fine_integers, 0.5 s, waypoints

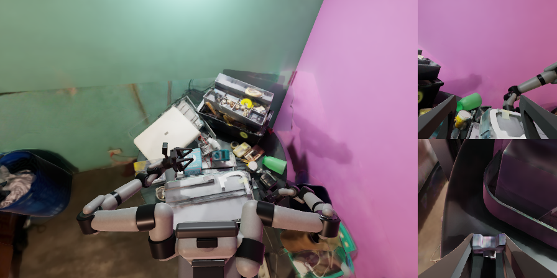R 200 -290 15, -39 69 -61, 87 50 1, 27. L 386 72 290, 19 -94 27, -94 -9 34, 63. Camera -128 -7 1247, 53 -1 -85, -3 -100 -1
19969,-29005,1539,-11437,-19895,-5712,2722,38631,7234,28957,12234,-6768,11963,6347

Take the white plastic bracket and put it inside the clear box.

19969,-29005,1539,-11437,-19895,-5712,2151,39908,6481,29110,13184,-5523,13168,6433
